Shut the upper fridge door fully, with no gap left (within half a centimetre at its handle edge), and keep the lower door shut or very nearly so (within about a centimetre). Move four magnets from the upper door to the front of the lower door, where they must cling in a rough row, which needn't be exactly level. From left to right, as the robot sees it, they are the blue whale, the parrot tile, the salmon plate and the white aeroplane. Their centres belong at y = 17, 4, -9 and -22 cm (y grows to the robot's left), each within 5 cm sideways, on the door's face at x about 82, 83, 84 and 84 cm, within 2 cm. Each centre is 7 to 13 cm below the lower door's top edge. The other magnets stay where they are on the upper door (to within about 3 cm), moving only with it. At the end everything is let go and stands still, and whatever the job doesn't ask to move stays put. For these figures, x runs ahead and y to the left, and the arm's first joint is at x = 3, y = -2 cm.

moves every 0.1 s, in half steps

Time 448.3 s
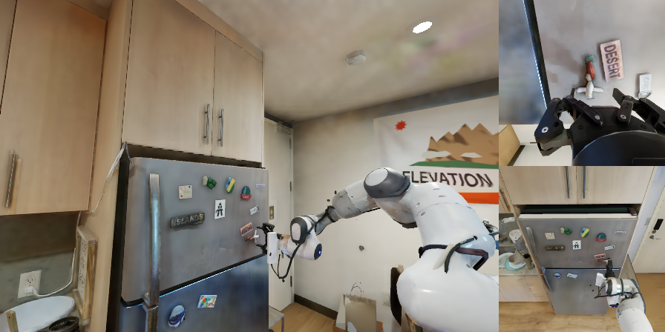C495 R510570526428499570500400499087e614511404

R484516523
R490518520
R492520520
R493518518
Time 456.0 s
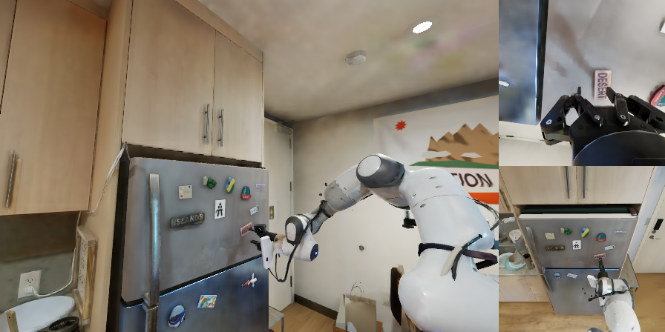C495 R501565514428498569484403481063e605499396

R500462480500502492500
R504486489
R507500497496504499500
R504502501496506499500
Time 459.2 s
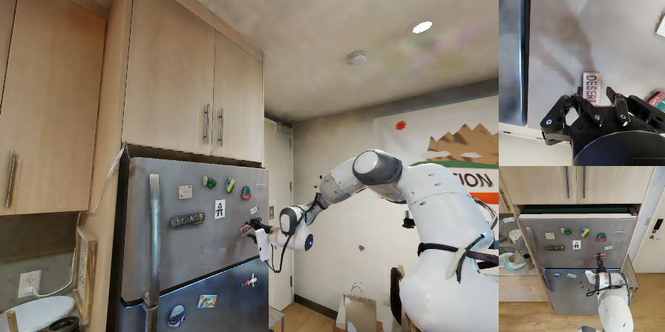C495 R497559516429501570480404480063e600497394

R494508513
R495504507
hold
R500496498
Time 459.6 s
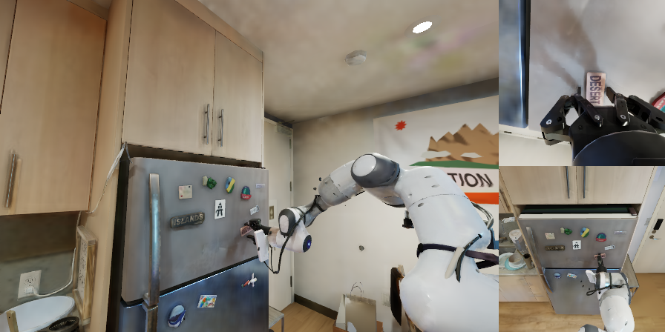C495 R496561518429501571480404481063e600499396

R499494496
R501494494
R501496494
R501496494
R501496494
R501496494
R501496494
R501498494
R503498495
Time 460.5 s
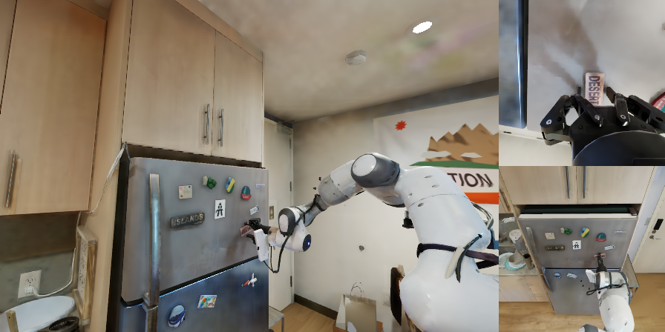C495 R496560518429501570480404481063e600499396

R503500495
R503502495
R503502495
R504502497
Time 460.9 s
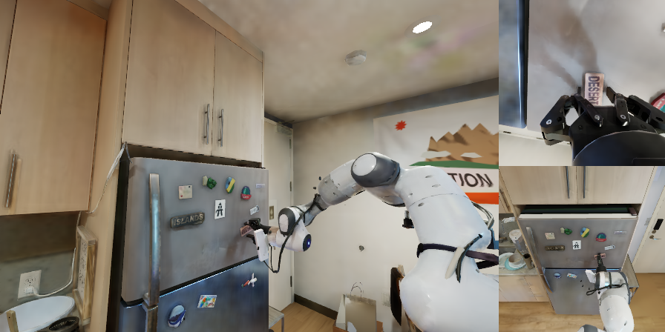C495 R496560517429501570480404481063e600499395

hold
hold
hold
hold
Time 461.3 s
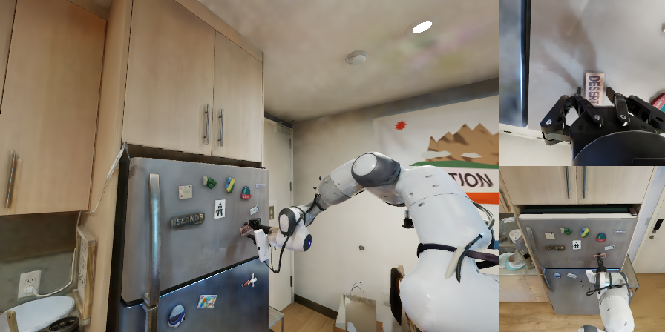C495 R496560517429501570479404481063e600498395

hold
hold
hold
R498498498502498502488
R498498498502498502488
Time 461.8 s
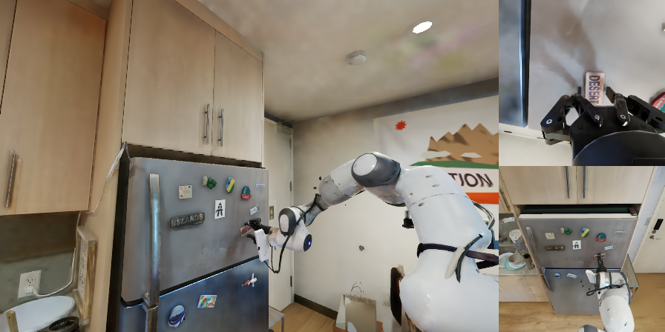C495 R497560517429501571479404481061e600498395

R498498498502498502460
R500498500502500502467
R500498500502500502469
R500498500500500502478
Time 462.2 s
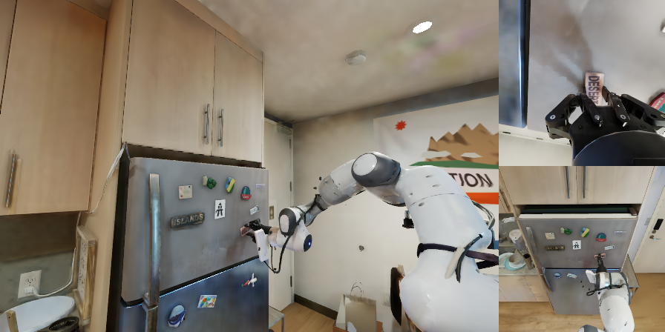C495 R496560517429500570480404480042e600498395

R500500500500500500478
R500500500500500500478
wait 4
R510510486
R519522470
R520548456
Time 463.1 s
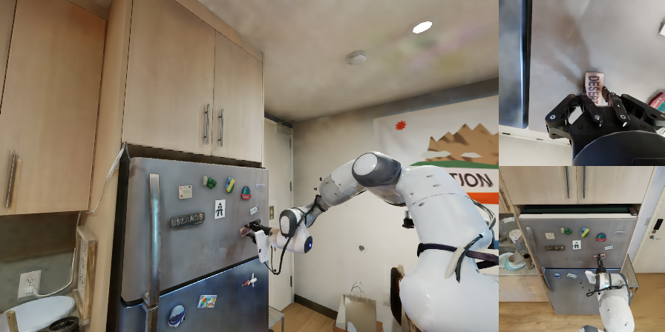C495 R497561515428500570481404480042e601498395

R521568447
R515568448
R508574454
R500576459
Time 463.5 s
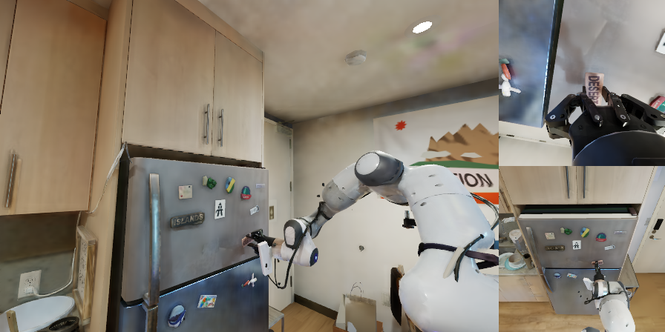C495 R499572507427501568481404481042e603498395

R498580466504506497490
R493588473504506499490
R488594478502506500490
R483598483502506500490
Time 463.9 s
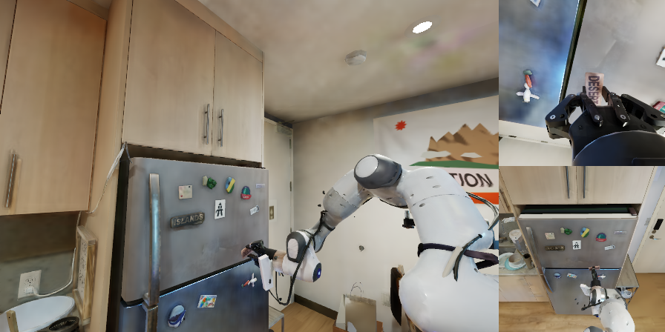C495 R498583500427500568482404480042e604501397

R477600486502506498490e500566553
R473602487502506498490e498572555
R471602489502508498490
R470604491502508498490
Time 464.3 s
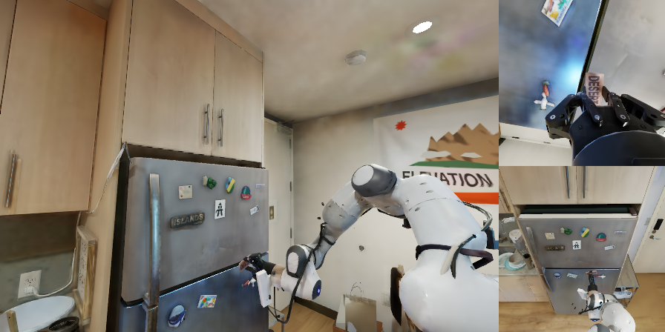C495 R496596495427500568482404480042e604508403

R468608492504508497490
R466606494503506495490
R462608501501506496490
R456608506501506496490e477602549
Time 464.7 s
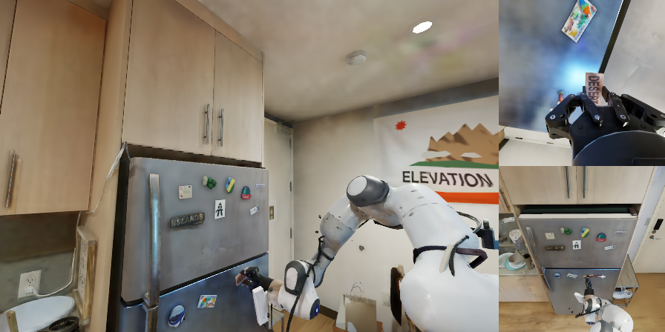C495 R492609491427500568482403481042e603517408

R457596512503506495490e480598544
R453594521503506495490
R450588526503504495490
R452576527503504495490
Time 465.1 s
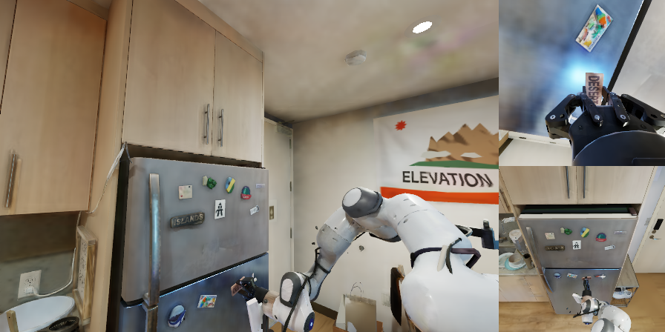C495 R488618490428500569482403482042e601526412

R451562532505502495490
R454548535505502495490e469570520
R456540537505502495490e473564517
R465536533503502493490
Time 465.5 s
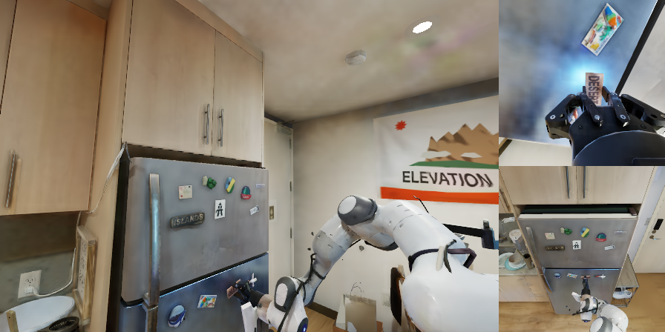C495 R483622493428499570483403481042e598532415

R469534528503500493490
R470532526500500492490
R470532522500500492490
R471532520498500490490e489542508
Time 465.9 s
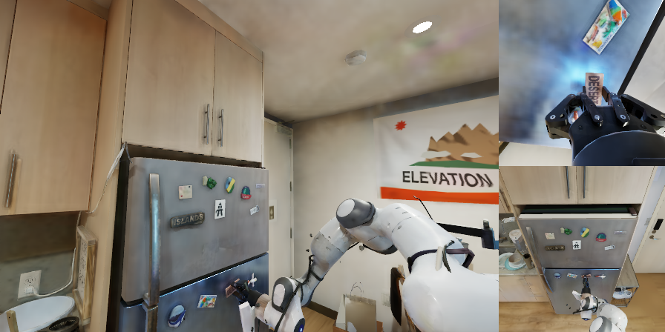C495 R481622496429497570484403480042e597536415

R471532518498500490490e491542508
R475532517498500490490
R479532518499500492490
R483534517499500492490
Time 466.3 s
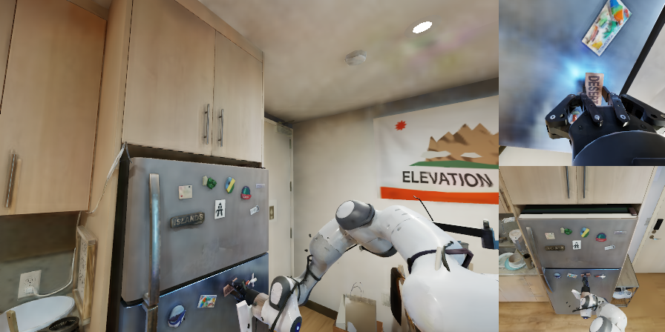C495 R479622497429497570484403480042e597537416

R483534517498500490490
R484534513498500490490
R484534511498500490490e495534507
R485534507500500490490e497534507
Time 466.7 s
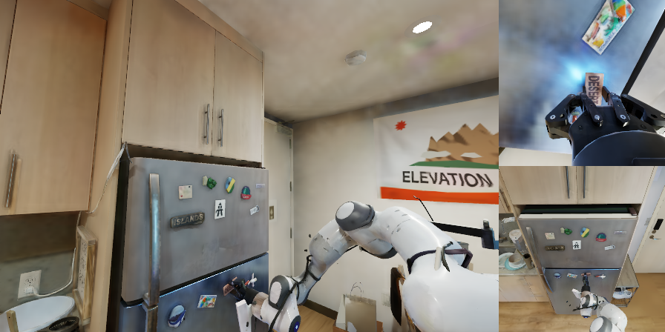C495 R478622498429497570484403480042e597538416

R487536505498500490490
R491538504498500490490
R491538504498500490490
R493532505499500492490
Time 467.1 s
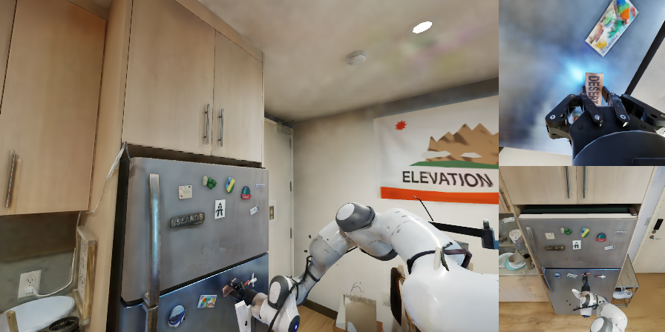C495 R478624498429499570481404479042e597540416

R493526505
R495520505
R495514505
R495510505
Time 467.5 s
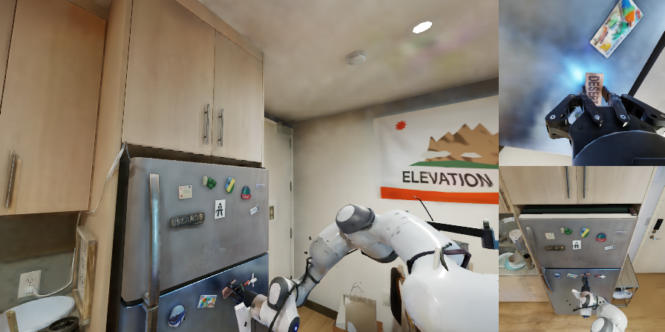C495 R478625498429500570480404479042e597541417

R495510505
R495508505
R495508505498500498526
R497508505498500498526
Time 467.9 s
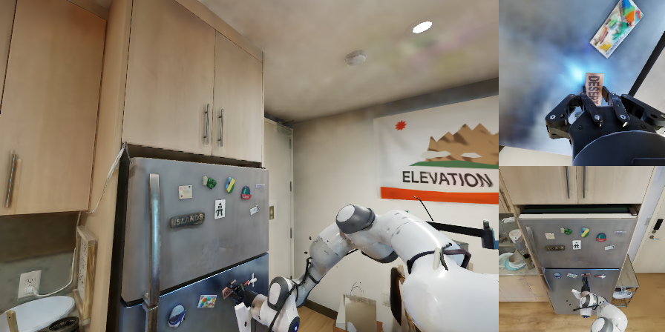C495 R478626498429500570480404480045e597542417

R498508502498500498526
R502506500500500500519
R517500481502500500511
R532496464
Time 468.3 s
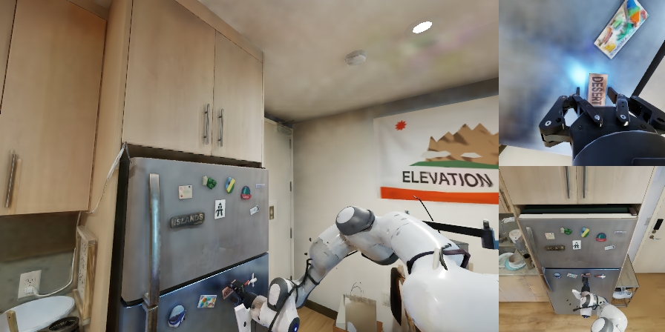C495 R478628499429501570480404481068e597543417

R546488453e554474496
R555480447e564466494
R557470449
R550466454
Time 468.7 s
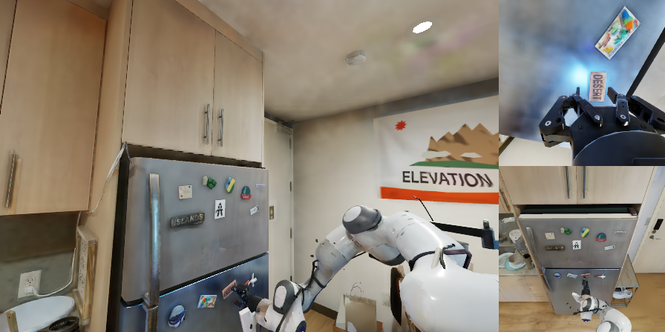C495 R483629494429503570479404482068e604542417

R546452451
R543436449
R535438457
R530448466
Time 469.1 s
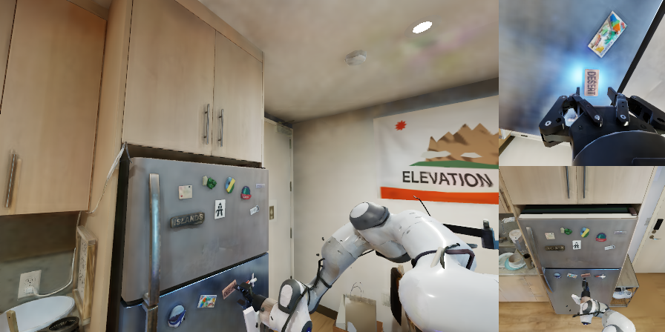C495 R486626490429502570480404482068e609540416

R525462473
R520472478
R515480481
R511490484
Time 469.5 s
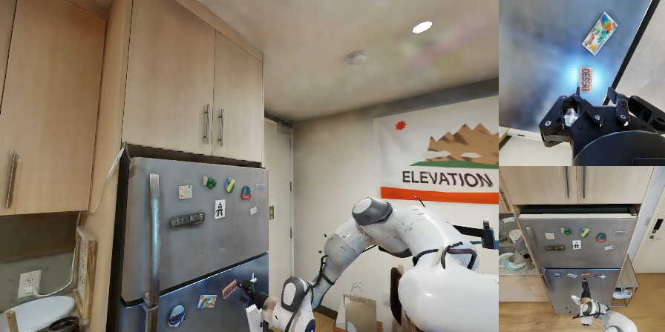C495 R488621488429500570480404479068e611536415

R506496491
R503498495
hold
R496502503
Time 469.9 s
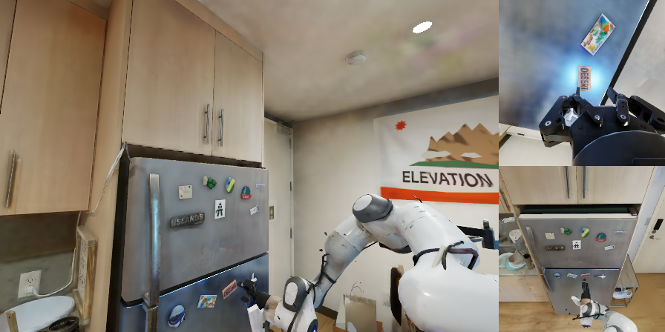C495 R490620487429500570479404479068e611533414

R494504503
R494504503
R493504503
R493504503
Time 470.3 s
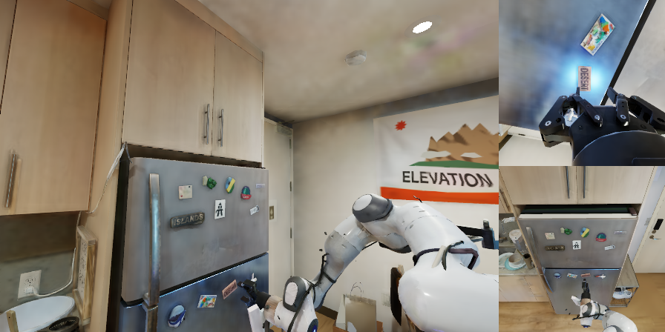C495 R490621486429500570480404480068e611533414

R494504503
R497502505
R497502507
R499502506
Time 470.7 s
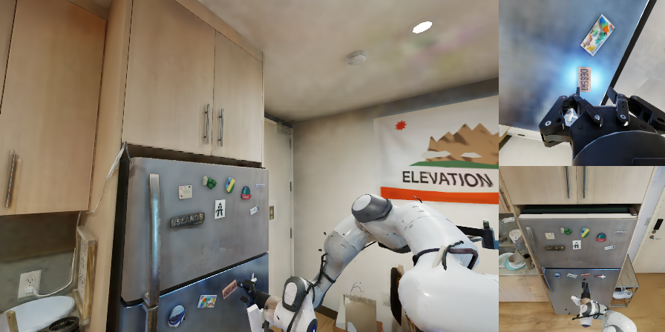C495 R489621487429500570480404479068e610533414

R499502504
R500504500
R500504500
R500504498
R500504498
R500504498
hold
